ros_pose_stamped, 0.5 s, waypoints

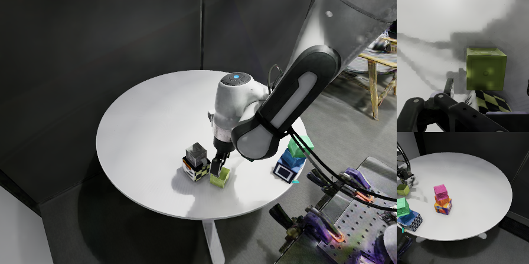R 496 154 88, 0 0 -100, -41 91 0, 88. Camera 218 488 676, 55 -45 -70, -62 -78 1
pose: {position: {x: 0.4962, y: 0.1537, z: 0.0880}, orientation: {x: -0.211, y: 0.977, z: 0.001, w: 0.000}}
gripper: {position: 0.0882}

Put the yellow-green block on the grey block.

pose: {position: {x: 0.4974, y: 0.1545, z: 0.0402}, orientation: {x: -0.211, y: 0.977, z: 0.000, w: 0.000}}
gripper: {position: 0.0881}
